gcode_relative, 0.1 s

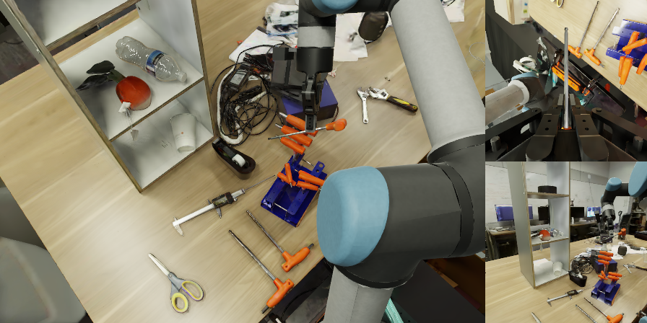R 458 -157 387, -54 47 -70, 30 -67 -68, 5. Camera 214 228 1048, 36 -28 -89, -64 -76 -2

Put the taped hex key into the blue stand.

G91 G1 X-15.2 Y-32.0 Z-14.3 A-1.3 B3.2 C-4.4 S0.0
